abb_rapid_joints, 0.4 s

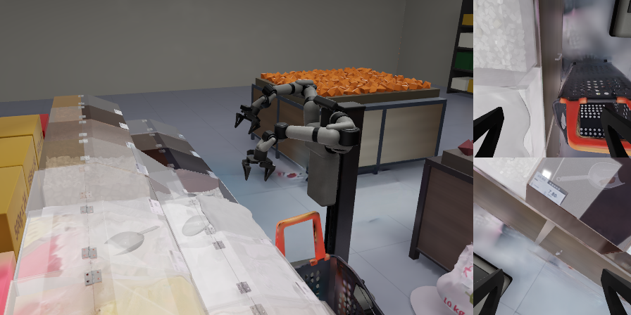R joints -84 113 -54 -142 81 49 -18, 378 -263 157, 61 20 -77, 53 -82 21, 90. L joints -80 65 -62 -123 2 48 -77, 477 182 62, 17 0 -98, -98 0 -17, 89. Torso joints 499. Base. Camera 1116 1757 778, -31 -89 -34, -94 33 0
T_ROB_R: MoveAbsJ [-83.7,112.7,-54.3,-141.8,81.0,49.5,-18.2], vmax, fine, tool0;
T_ROB_R: g_MoveTo 89.6;
T_ROB_L: MoveAbsJ [-80.0,64.8,-61.7,-122.9,2.4,48.3,-77.2], vmax, fine, tool0;
T_ROB_L: g_MoveTo 89.0;
Set_torso [499.0];
Set_base [0.0,0.0,0.0];

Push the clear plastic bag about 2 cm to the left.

T_ROB_R: g_MoveTo 89.4;
Set_base [17.7,-9.1,0.1];
